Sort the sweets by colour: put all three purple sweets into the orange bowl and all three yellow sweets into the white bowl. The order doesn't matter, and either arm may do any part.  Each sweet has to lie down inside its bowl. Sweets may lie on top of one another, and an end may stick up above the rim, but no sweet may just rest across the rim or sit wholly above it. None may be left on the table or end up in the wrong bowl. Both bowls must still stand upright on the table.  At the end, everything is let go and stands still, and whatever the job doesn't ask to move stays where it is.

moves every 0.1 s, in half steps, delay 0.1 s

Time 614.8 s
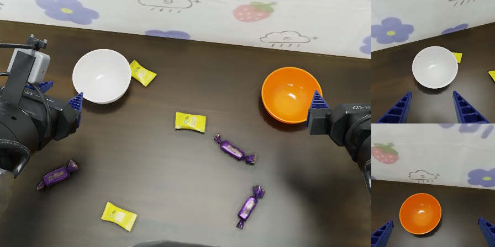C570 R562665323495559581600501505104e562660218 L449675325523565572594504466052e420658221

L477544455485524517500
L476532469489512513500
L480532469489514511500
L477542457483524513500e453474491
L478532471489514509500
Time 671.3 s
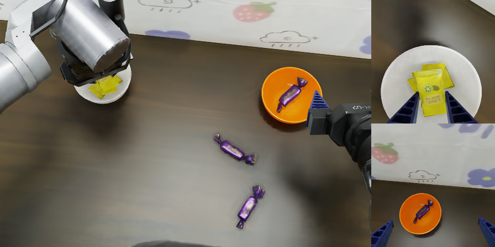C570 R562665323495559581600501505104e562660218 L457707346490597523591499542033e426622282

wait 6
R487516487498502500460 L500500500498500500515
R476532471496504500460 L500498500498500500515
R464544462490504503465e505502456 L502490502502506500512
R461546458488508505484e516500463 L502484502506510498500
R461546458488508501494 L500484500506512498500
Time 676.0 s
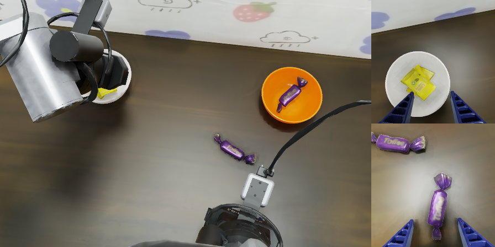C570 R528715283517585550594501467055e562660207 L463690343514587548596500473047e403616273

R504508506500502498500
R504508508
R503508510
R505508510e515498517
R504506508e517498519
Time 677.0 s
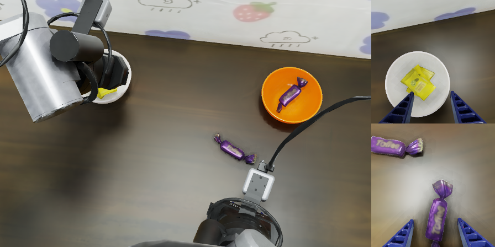C570 R529719285518585550594500467055e565660212 L463690343514587548596500473047e403616273

R500506502e513498513
R502506502e515496515
R500504502
R500506500
R500508500
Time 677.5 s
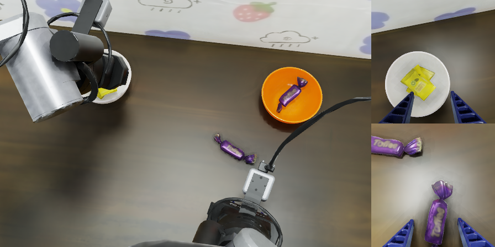C570 R529720286518585550594500466054e567660214 L463690343514587548596500473047e403616273

R500500500
R500500500
hold
hold
hold
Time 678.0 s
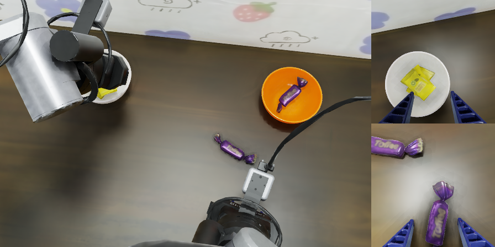C570 R529720286518585550594500466054e567660214 L463690343514587548596500473047e403616273

R500498500502500500460
R500496500502500500460
R500498498500500500460
R500498500500500500479
R500498500500500500480
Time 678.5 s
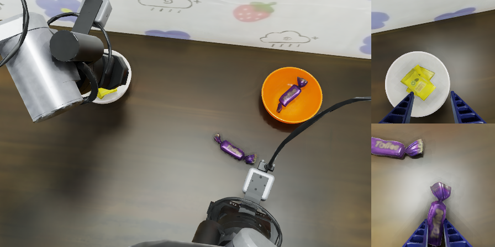C570 R529719286518584550594500466020e567660214 L463690343514587548596500473047e403616273

R500498500500500500480
R505476512500502502490
R509454521502504504490
R519434553507508512490
R529430574507512516490
R535442580507514514490
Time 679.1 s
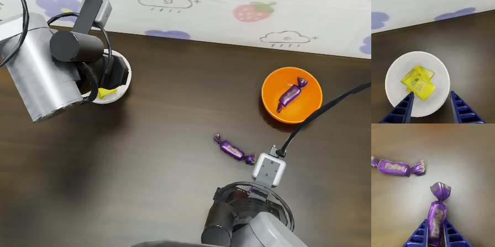C570 R531710292515585550593506463020e568659217 L463690343514587548596500473047e403616273

R530462568505512512490
R528470564505510512490
R519480541504506506490
R521486543504508506490e518488533
R523488557503508510490e523484541
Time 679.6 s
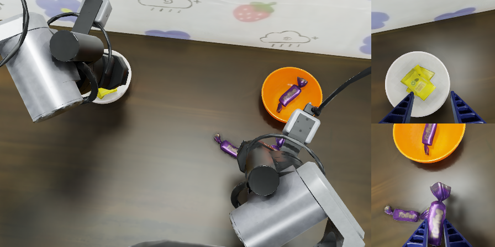C570 R537702308510585552588517455020e570657227 L463690343514587548596500473047e403616273

R534480572505510510490
R523488545502508506490
R523496543502508506490
R523502557503508510490
R528500562503510510490e512482533
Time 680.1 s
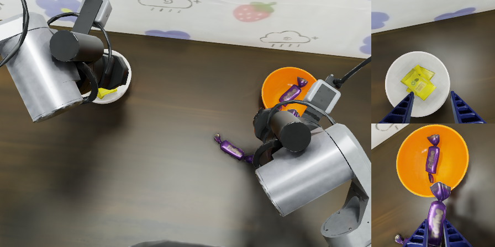C570 R543700321508584553583524450020e572654233 L463690343514587548596500473047e403616273

R521500543502506506490e514484525
R518508533502504504490
R514518527
R513520523500504502490
R509516519
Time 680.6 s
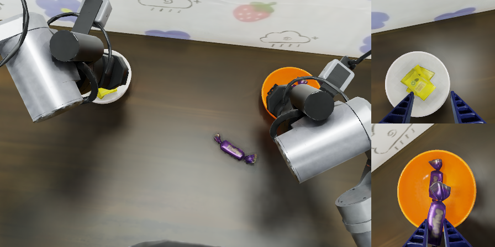C570 R547703331506584554580529447020e574652239 L463690343514587548596500473047e403616273

R505512516500502504490
R505508514
R505506510
R503504510
R503506510502502502490
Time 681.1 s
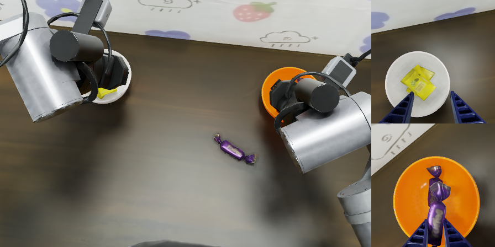C570 R549706334505584554578530446020e573651240 L463690343514587548596500473047e403616273

R505506510e508494508
R504506508e510492507
R502502506
hold
hold
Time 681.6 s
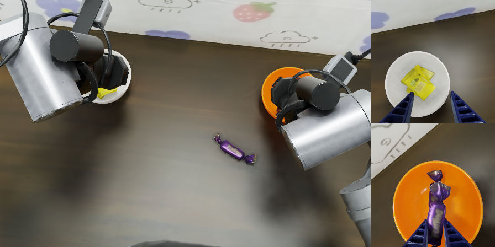C570 R549707335505584554578531445020e574650241 L463690343514587548596500473047e403616273

hold
R500500500500500500517
R500498500500500500517
R498482498498492498513
R498468496496486494500
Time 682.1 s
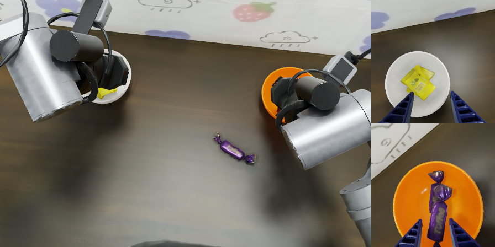C570 R549706335504584554578531446035e575650242 L463690343514587548596500473047e403616273

R494460496495476490500
R485462491493466488500
R481470485491464489500
R479478481493464488500
R477488479493464488500
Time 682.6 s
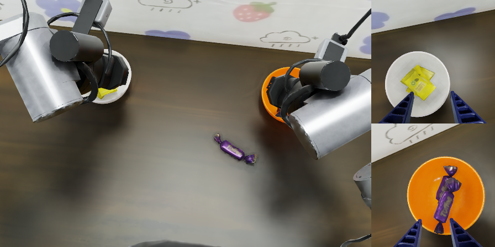C570 R546698332498587549592520467035e579645246 L463690343514587548596500473047e403616273

R475494477493462488500
R475498477495462490500
R476500475496464492500
R476504475496462492500
R475506477495462490500
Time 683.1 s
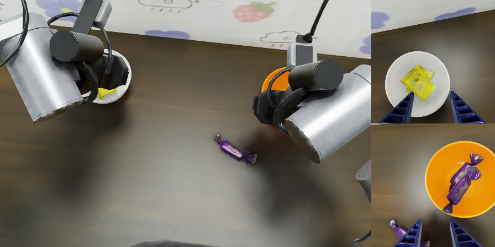C570 R540697326490590542599511500035e582642248 L463690343514587548596500473047e403616273

R475510477498462492500
R476512475498462492500
R478514475498462494500
R475514477500462494500
R477514479500462494500
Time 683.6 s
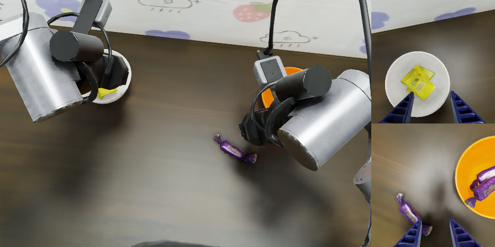C570 R533700320483592535594505535035e583641249 L463690343514587548596500473047e403616273

R475516477500462496500
R481518481502462496500e500504494
R481520479500462496500
R487514485498480500500
R491512491500490500500
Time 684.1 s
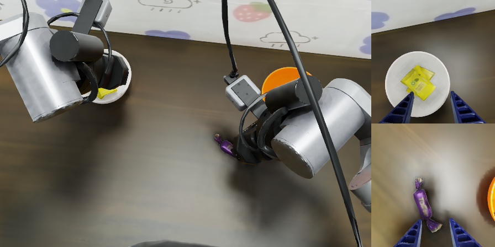C570 R527705315475593527576501565035e584641249 L463690343514587548596500473047e403616273

R489514491502488500500
R489518487500488498500
R493514488500492498500
R494512492500494500500
R494510492500494500500
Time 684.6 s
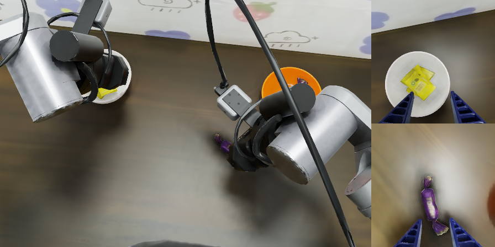C570 R525707313473593526571500571035e584641248 L463690343514587548596500473047e403616273

R493510490500494500500
R492510492500492500500
R494510492500494500500
R496506494
R498502496
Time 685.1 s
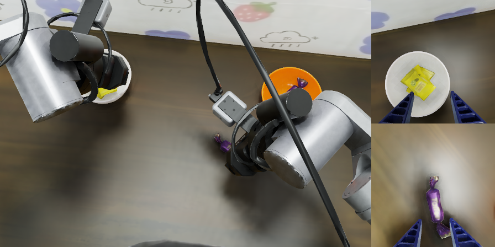C570 R524709312472593525567500574035e583642248 L463690343514587548596500473047e403616273

hold
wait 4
R496516504500498500518
R492528506500498500518
R494530504498500500509
R496524504
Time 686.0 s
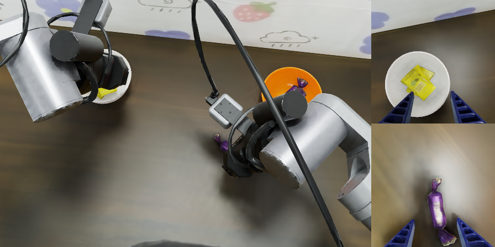C570 R523714312472593525566500575053e582643248 L463690343514587548596500473047e403616273

R496520506
R496516506
R496512504
R498508504
R498508504
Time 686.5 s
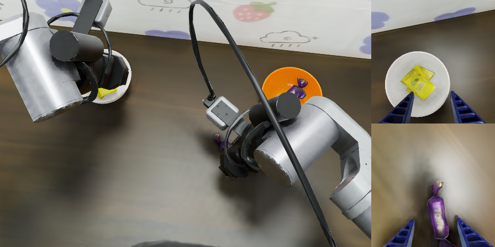C570 R522718313472593524567501575053e580644248 L463690343514587548596500473047e403616273

R498510506
R496510504
R498504504
hold
hold
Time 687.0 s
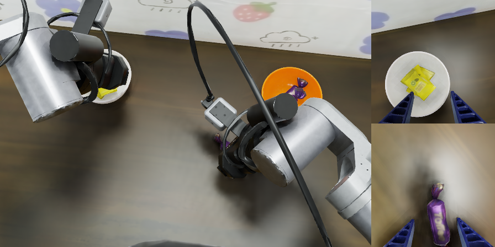C570 R521720313472593524567501575053e579644248 L463690343514587548596500473047e403616273

hold
hold
hold
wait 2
R500500500500500500460
R500498500500500500460
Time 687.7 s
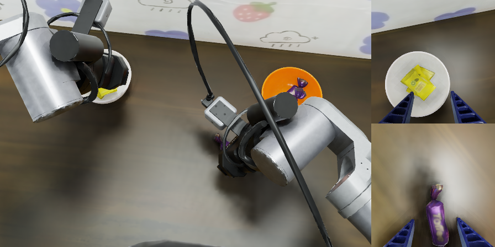C570 R521719314472593525567501575039e578644248 L463690343514587548596500473047e403616273

R500498500500500500462
R500498500500500500479
R500500500500500498480
R500500500500500498480
hold
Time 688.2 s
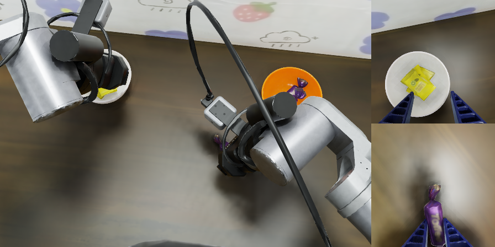C570 R521719314472593525566500575021e578644248 L463690343514587548596500473047e403616273

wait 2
R504484504500508502490
R508468506498516502490
R513462513498526502490
R513462517498534504490
R513464517498536504490
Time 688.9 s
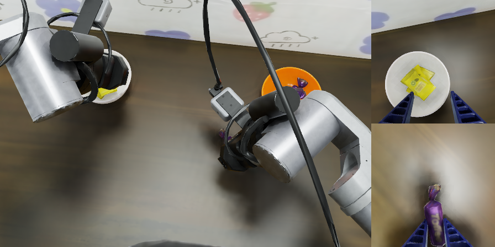C570 R524713315475593527579503561021e579643249 L463690343514587548596500473047e403616273

R515470515496536504490
R515474517496536506490
R517474521498536506490
R519476521498536506490
R519478519498536506490
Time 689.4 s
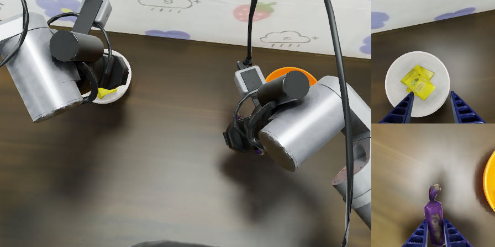C570 R528706320481593532595509530021e578644249 L463690343514587548596500473047e403616273

R521480521498536506490
R519482521498536508490
R523484523498536508490
R523486523498536506490
R525488523498538506490e484506503
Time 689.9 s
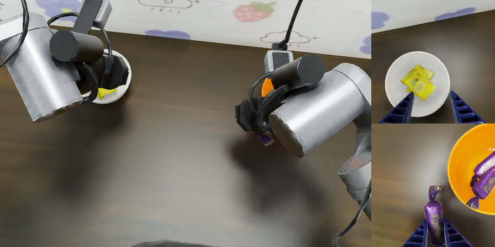C570 R533702324487593535599514500021e576644250 L463690343514587548596500473047e403616273

R524488525498536508490
R525492523498536508490
R527494522500536508490
R526494525500536508490
R526498525500538508490
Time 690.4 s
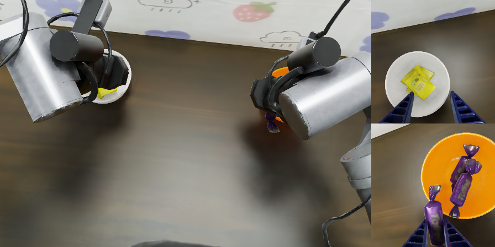C570 R540700330493592538592521467021e573645250 L463690343514587548596500473047e403616273

R524498525500536508490
R525500523501536510490
R526506525501536510490
R525510523502536508490
R513506513502522504490
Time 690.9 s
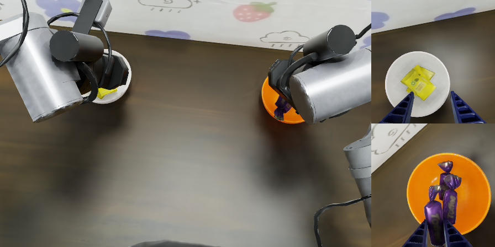C570 R546701336499592540574528439021e571645252 L463690343514587548596500473047e403616273

R506512508500510504490e508494504
R508518508500510504490e510494503
R512518507500510500490
R506514506500508502490
R504510504500506502490
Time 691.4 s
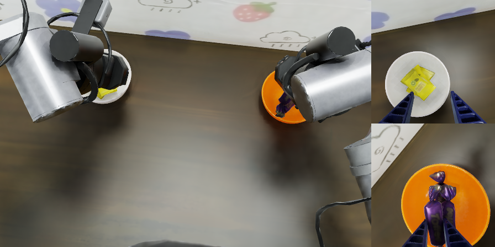C570 R548704338501591541565530430021e571644252 L463690343514587548596500473047e403616273

R506510504500506502490
R504510504500506502490
R506512504500506502490
R506512504500506502490
R506508500e510494503
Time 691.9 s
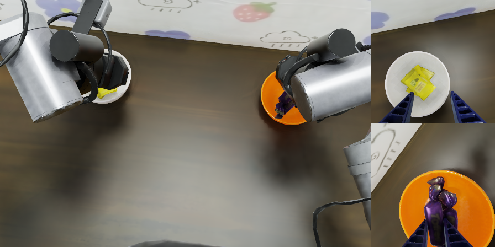C570 R549707340502591541561532427021e570644252 L463690343514587548596500473047e403616273

R502504498e510494503
hold
hold
hold
hold
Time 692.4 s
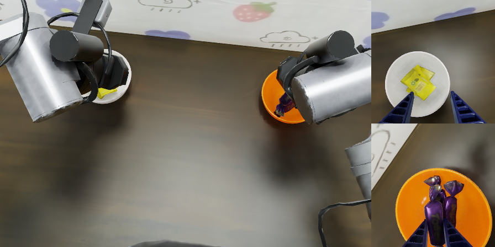C570 R550707339502591541560531427021e571644252 L463690343514587548596500473047e403616273

hold
R500498502500500500515
R502498500500500500515
R502480498502500500512
R500464496
R500442492
R501426488502500500500
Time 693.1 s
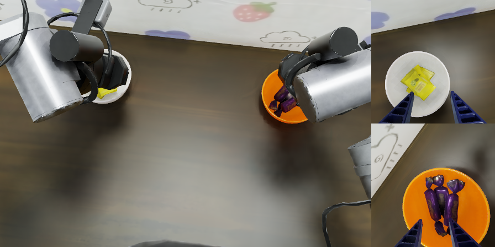C570 R550700338502591541561531427034e573643252 L463690343514587548596500473047e403616273

R499418488
R497420482498500500500
R499452490
R500484502
hold
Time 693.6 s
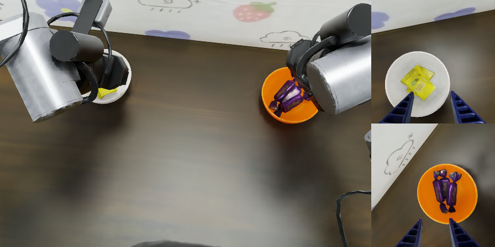C570 R549686335502591541561531427034e575641254 L463690343514587548596500473047e403616273

hold
hold
hold
hold
hold
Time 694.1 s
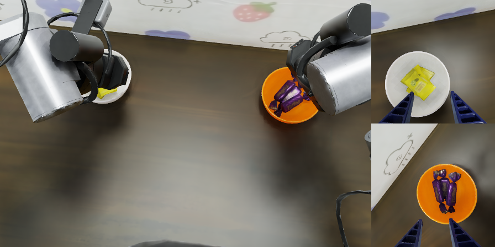C570 R549686335502591541561531427034e575641254 L463690343514587548596500473047e403616273

hold
hold
hold
hold
hold
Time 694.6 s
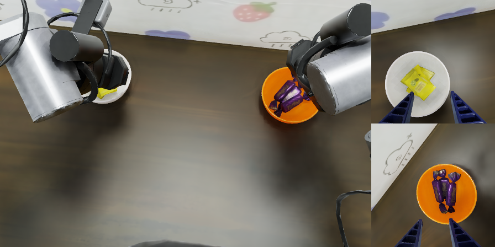C570 R549686335502591541561531427034e575641254 L463690343514587548596500473047e403616273

hold
hold
hold
hold
hold
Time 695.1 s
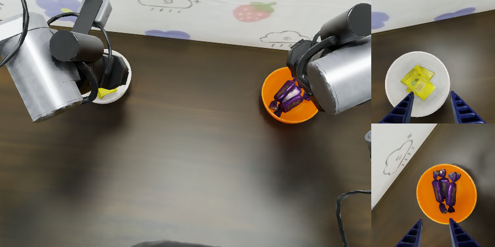C570 R549686335502591541561531427034e575641254 L463690343514587548596500473047e403616273

done
